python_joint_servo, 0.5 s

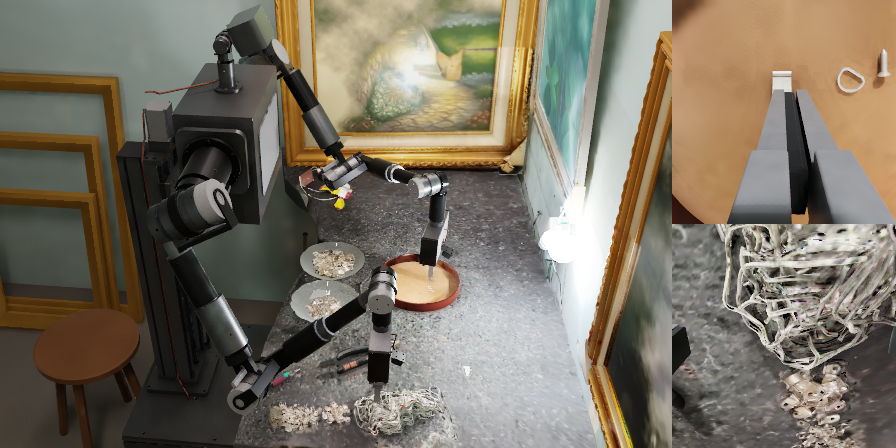R joints 119 -74 -85 -105 16 136 -1, 393 -415 84, -1 0 -100, 0 -100 0, 82. L joints -124 -106 141 -74 -18 107 -44, 513 55 35, 0 0 -100, -21 -98 0, 0. Camera 422 -1559 1287, -9 82 -56, 99 11 0
right.servo_j([2.084, -1.287, -1.481, -1.829, 0.281, 2.365, -0.020])
right.gripper.move(0.082)
left.servo_j([-2.164, -1.852, 2.461, -1.286, -0.310, 1.863, -0.763])
left.gripper.move(0.000)

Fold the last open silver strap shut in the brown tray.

left.servo_j([-2.170, -1.803, 2.527, -1.312, -0.365, 1.837, -0.812])
